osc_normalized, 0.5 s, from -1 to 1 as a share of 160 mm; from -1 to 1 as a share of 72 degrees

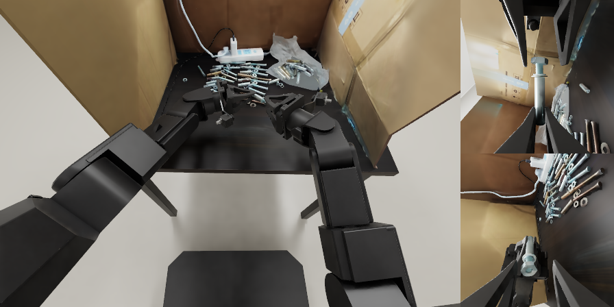R 607 -84 143, 78 56 -28, -15 -27 -95, 39. L 655 -38 133, 20 -98 7, -21 -11 -97, 10. Base. Camera 220 25 555, 50 0 -87, -1 -100 0

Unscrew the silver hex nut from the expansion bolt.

[-0.029, 0.033, 0.001, 0.306, 0.198, -0.097, 0.20, 0.003, -0.004, 0.011, 0.000, 0.004, 0.003, 1.00, 0.000, 0.000, 0.000]
